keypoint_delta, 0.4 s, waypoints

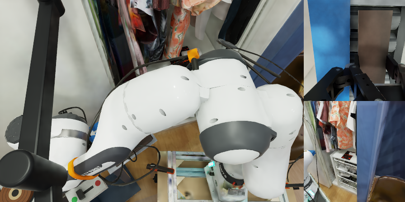R -298 784 146, 2 100 -3, 61 -3 -80, 45. Camera 968, 0 89 45, 100 0 0

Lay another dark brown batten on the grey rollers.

R497516500519498476470503539
